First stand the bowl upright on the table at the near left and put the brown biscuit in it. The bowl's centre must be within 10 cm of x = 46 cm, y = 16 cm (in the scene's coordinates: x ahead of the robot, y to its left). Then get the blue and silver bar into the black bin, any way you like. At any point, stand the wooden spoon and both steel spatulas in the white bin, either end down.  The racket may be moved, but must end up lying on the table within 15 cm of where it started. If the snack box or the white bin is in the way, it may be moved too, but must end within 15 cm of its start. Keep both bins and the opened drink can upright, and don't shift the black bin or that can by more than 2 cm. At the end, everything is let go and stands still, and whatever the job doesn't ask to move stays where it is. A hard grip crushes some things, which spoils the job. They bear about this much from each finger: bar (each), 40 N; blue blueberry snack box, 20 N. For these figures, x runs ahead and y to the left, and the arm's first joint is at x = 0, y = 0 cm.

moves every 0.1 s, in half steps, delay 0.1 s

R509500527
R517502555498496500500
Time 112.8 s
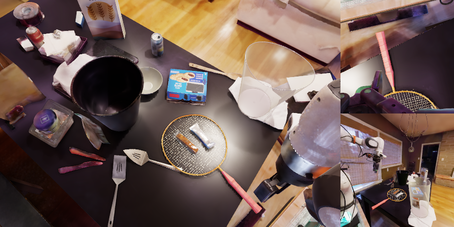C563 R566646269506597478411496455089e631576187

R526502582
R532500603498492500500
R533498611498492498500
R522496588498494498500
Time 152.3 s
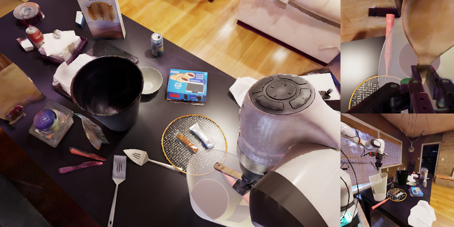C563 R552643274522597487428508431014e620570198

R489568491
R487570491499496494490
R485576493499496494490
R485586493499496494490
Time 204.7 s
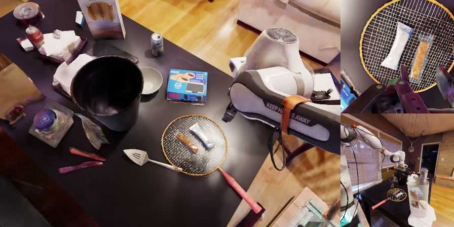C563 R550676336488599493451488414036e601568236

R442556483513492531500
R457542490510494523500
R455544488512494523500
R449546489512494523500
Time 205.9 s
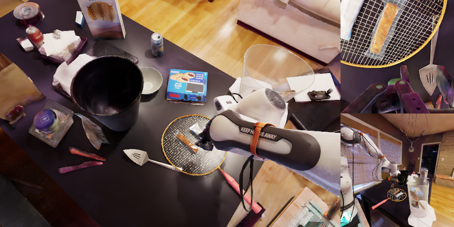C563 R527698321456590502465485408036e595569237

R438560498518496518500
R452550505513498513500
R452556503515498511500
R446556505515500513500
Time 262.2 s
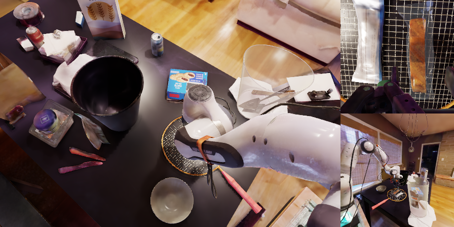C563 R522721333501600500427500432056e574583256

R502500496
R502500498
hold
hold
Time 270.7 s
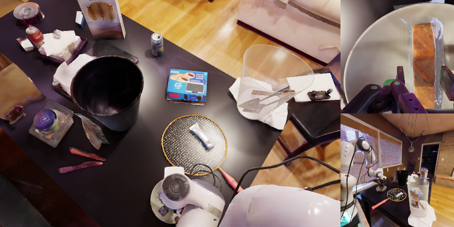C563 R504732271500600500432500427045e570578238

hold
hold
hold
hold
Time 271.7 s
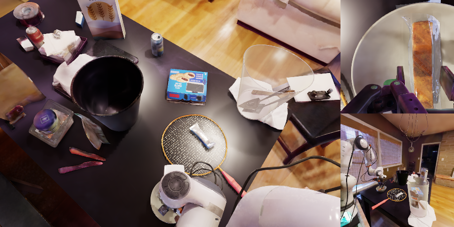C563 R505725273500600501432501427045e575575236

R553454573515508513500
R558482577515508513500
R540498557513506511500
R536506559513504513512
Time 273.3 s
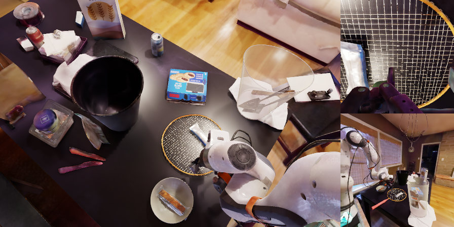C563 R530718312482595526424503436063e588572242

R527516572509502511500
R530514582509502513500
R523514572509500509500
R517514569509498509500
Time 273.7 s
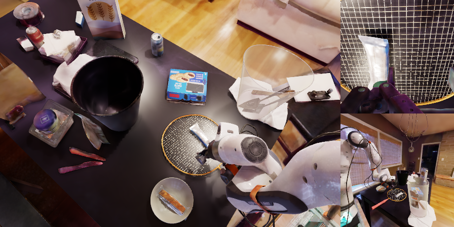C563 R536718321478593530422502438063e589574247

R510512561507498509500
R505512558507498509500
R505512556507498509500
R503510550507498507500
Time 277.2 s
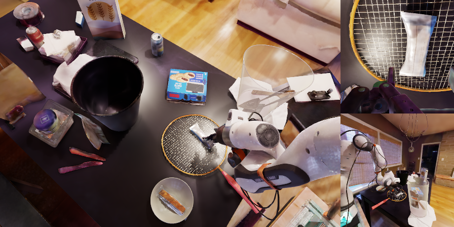C563 R542720337472589536421499439063e594579260

hold
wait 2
R498528504500498498500
R497548508
R495554511
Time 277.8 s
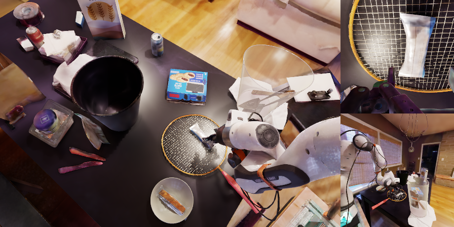C563 R542721336472589535421500438063e594579260

R491562515
R490562521
R490560525
R491554527
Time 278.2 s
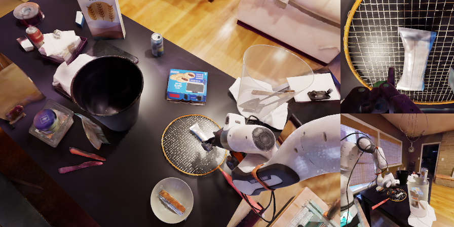C563 R542727335473590534422500438063e590582264

R490544525
R492538525
R492534523
R494534523
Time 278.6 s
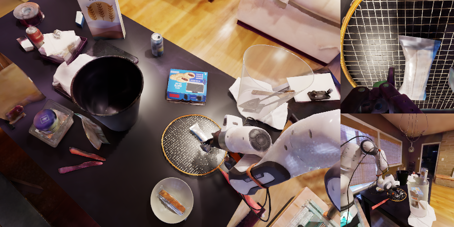C563 R542732336472590534422500438063e588586268

R494534521
R494534521
R494530521
R496524518
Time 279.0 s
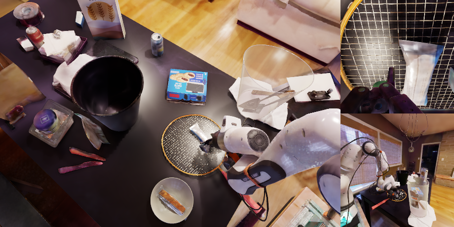C563 R541734336472590534422500437063e586588269

R496520518
R498516518
R498514518504500502460
R498514518504500502460
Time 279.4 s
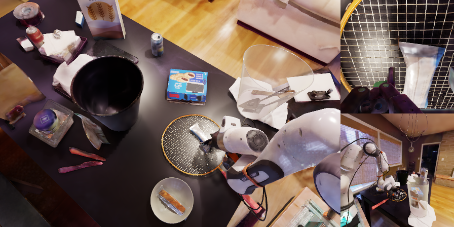C563 R541735337472590534422500437062e586589270

R497514514502500502460
R497512508500500500460
R498508504500500500460
R500506502500500500463
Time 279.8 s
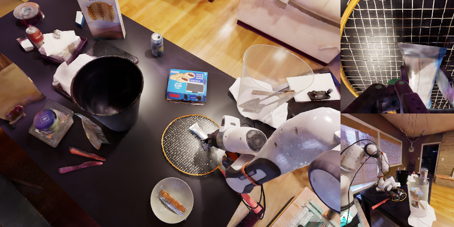C563 R541736339472589535422500437037e585590272

R500506498500500500463
R502504498500500500463
R502506498
R502506496
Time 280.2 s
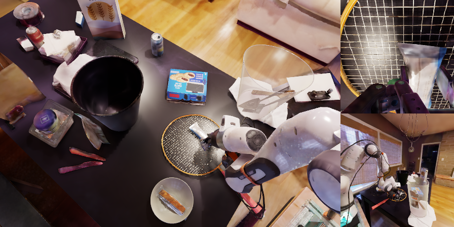C563 R540736339471589536422500437037e585590272

R502504496
R502504496
R502504496
R502504496
R502504496
R502504496
R502504496
R502504496
R502504496
R502504496
R490478497501494494490
R478452496503488488490
R459410496508478479490
R445368497509472473490
R440334498513468469490
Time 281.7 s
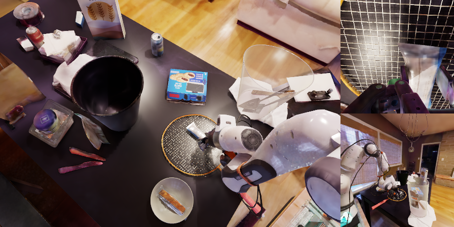C563 R537733340474590536427506432037e582588268

R459362494510478477490
R463360489510478479490
R465364489508474477490
R459356494509468473490
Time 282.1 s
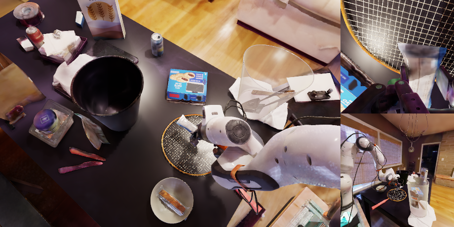C563 R527714341480590539439520423037e581579252

R448344499511462473490
R444338503511460473490
R445338509512458475490
R445342511512456475490
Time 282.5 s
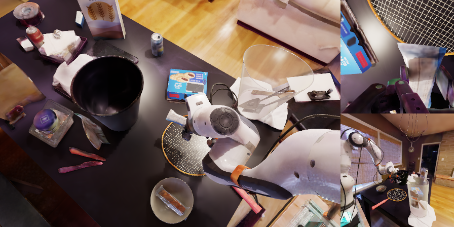C563 R516695341483590541458531414037e585573243

R441346514512454475490
R437350516510454475490
R431354519508452477490
R428358521508452477490
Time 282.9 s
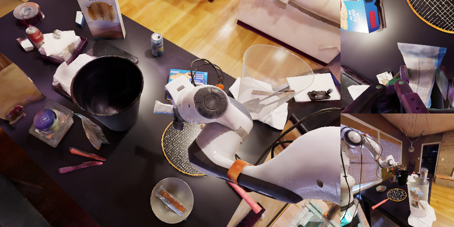C563 R505674344483589542484540410037e588571239

R420370528508452479490
R415382534510452479490
R413408540510456481490
R416430544510460483490
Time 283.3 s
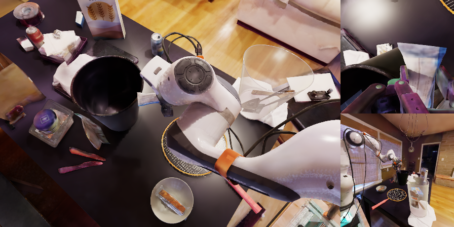C563 R491655347480588542512545412037e586572239

R424448543511466485490
R424460547511468487490
R422466550511470489490
R421466552513470491490
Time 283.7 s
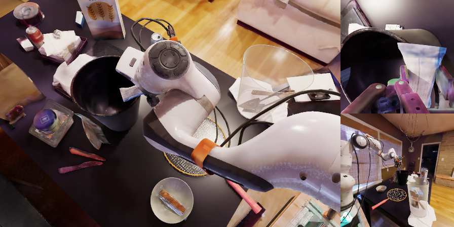C563 R478649351477587544532549419037e579575243

R419474556513472491490
R419480558513474493490
R419484560513474493490
R441484552510482495490
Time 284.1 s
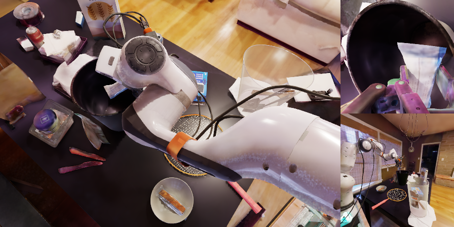C563 R465649356474585546547553429037e570581248

R441484554510482495490
R437484556510480497490
R427484559512476497490
R445482551510482497490
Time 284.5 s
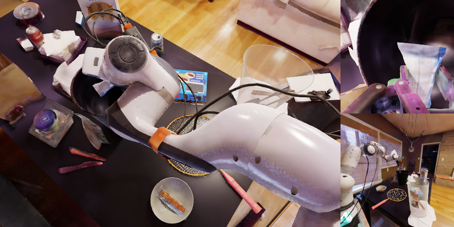C563 R453650361470583547557555439037e563589253

R445496553510482497490
R445508555510480495490
R439516560511476493490
R455508553510484495490
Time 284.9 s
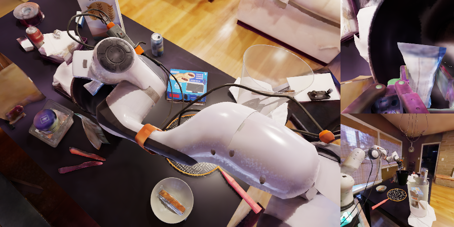C563 R443654365467581548566557450037e557598259

R471524549507486493490
R484536546507488491490
R492550545509488489490
R498534540507492493490
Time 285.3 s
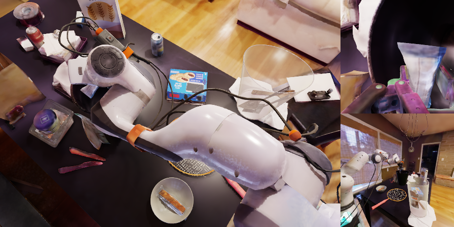C563 R437663369466581548573555459037e552608263

R504536538507492493490
R508538537509492493490
R512548539509492491490
R512534537510494495490
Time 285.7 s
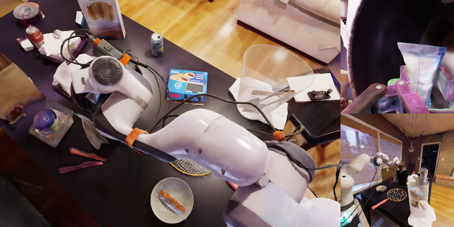C563 R436675370468582548578551465037e549615265

R512538537510494495490
R512542537509494493490
R514542537509494493490
R512540537509494493490
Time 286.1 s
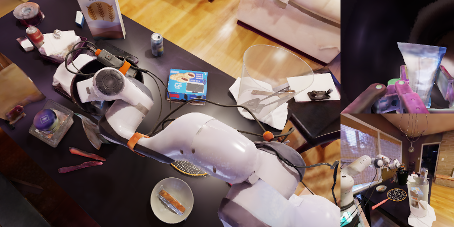C563 R436687371470582548583548470037e547620267

R512532537510496495490
R510520539510496497490
R510508539510498497490
R512498539508500499490
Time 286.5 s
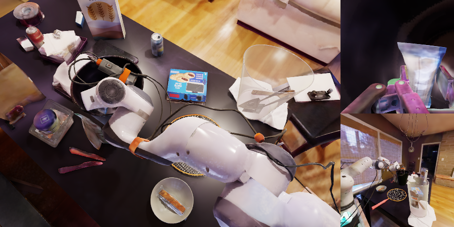C563 R436697371471583548586545475037e546626268

R512490537508500499490
R512486537508502499490
R514484537508502501490
R514484537508502501490
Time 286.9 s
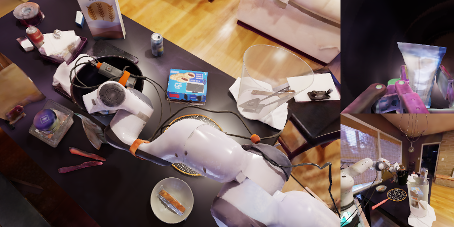C563 R436701372472583548587543477037e546629268

R514486537508502499490
R513484535508502499490
R513478535506502501490
R513472533506504501490
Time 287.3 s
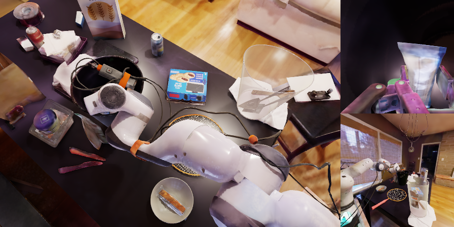C563 R436704372472583549588543478037e545631269

R513468533506504501528
R513466533506504503528
R513466533506504501528
R513468533506504501521
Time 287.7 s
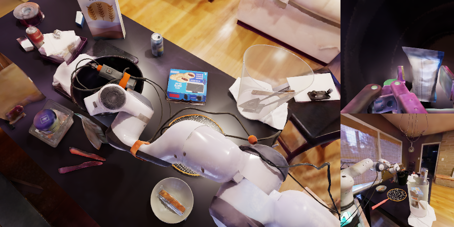C563 R436704373472582549588543479049e545631269

R513472529504504502512
R512482519
R507494505
hold
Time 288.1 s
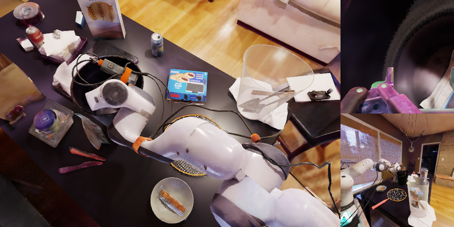C563 R437700377472580552588544480065e546631270

R499502492
R499502492
R499502494
R502502496
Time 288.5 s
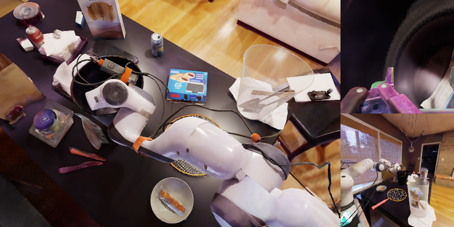C563 R437700377472580552587544479065e546631270

R504502496
R504502498
R504502498
R504500498
hold
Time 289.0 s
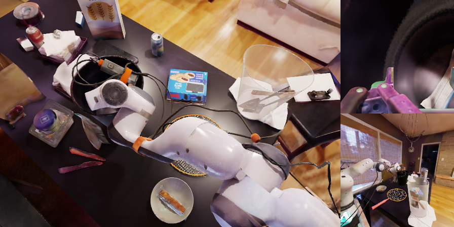C563 R437700377472581552587544479065e546631270

hold
R502472496496504502500
R501446494495506507500
R501412492493510511500
R503392490491512513500
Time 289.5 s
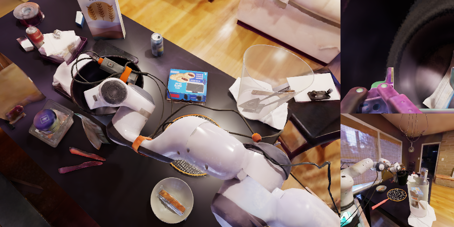C563 R437697377471581552586546477065e547629270

R505376485489514515500
R506370481488514517500
R506364477486516519500
R506362477484516520500
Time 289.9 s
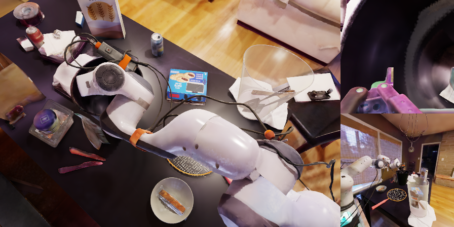C563 R436677376469579552580551470065e549621268

R511360471484516520506
R517360468486514519506
R525376464487512515517
R534392459489508511511
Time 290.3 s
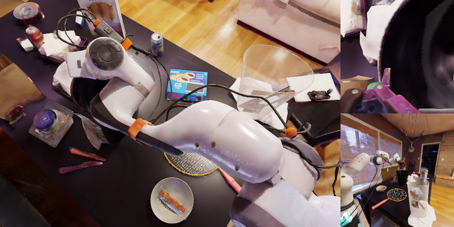C563 R437655373465579551572557461072e552610265

R534422461491506509516
R533444465493504507507
R524474474492502505506
R514492483494500503500
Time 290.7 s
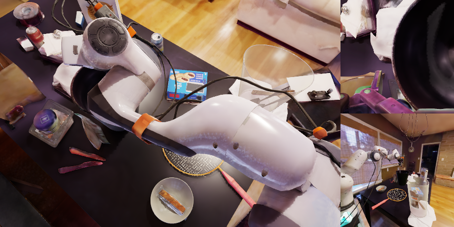C563 R441641369464578551569559458089e557601262

R507504489
R503508494
R502506496
hold
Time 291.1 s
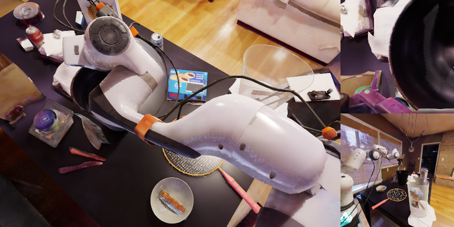C563 R442641368465579550569558457089e558598260

hold
R498494502
R498496502
R498498504
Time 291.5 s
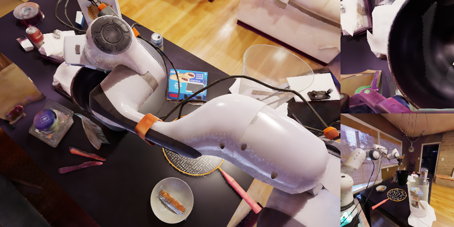C563 R443641367464580549568558455089e558598260

hold
hold
hold
hold
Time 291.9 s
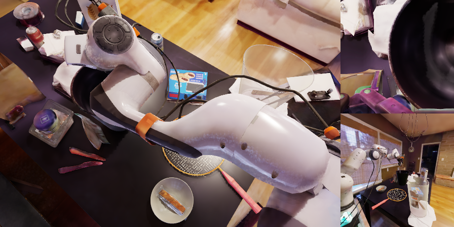C563 R443640367463579549568559456089e559597260

hold
hold
hold
hold
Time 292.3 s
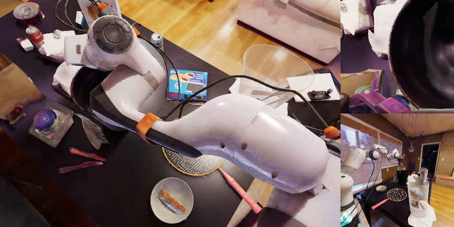C563 R443640367463579549568559456089e559597260

hold
hold
hold
hold
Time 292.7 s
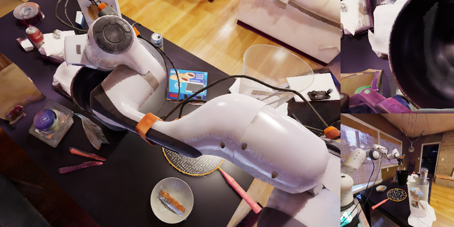C563 R443640367463579549568559456089e559597260

hold
hold
hold
hold
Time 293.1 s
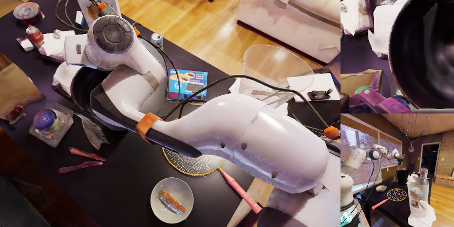C563 R443640367463579549568559456089e559597260

done
